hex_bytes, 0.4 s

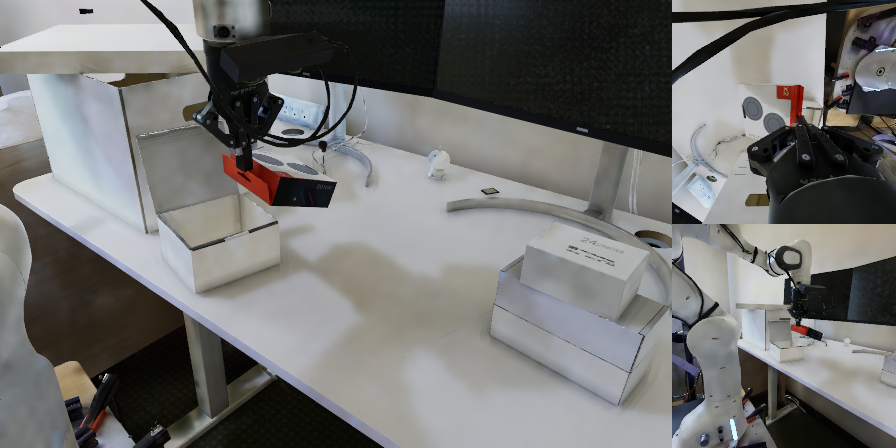R -127 273 690, -2 100 9, -75 4 -66, 1. Camera 472, 0 48 88, 100 0 0

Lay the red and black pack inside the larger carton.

6A39C680E78F7DD8BDFFF
